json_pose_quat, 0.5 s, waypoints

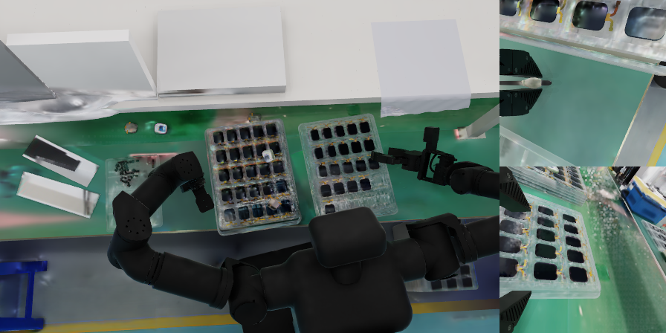R 368 -320 64, 55 55 -63, 13 -80 -59, 108. L 404 336 57, 20 4 -98, -20 98 0, 16. Camera 20 222 1492, 27 -6 -96, -22 -98 0
{"right": {"position": [0.368, -0.320, 0.064], "rotation": [0.317, -0.901, 0.030, -0.295], "gripper": 0.108}, "left": {"position": [0.404, 0.336, 0.057], "rotation": [0.103, -0.100, 0.990, 0.010], "gripper": 0.016}}

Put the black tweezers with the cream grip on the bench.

{"right": {"position": [0.368, -0.320, 0.065], "rotation": [0.311, -0.901, 0.031, -0.299]}, "left": {"position": [0.404, 0.337, 0.025], "rotation": [0.102, -0.099, 0.990, 0.012], "gripper": 0.002}}
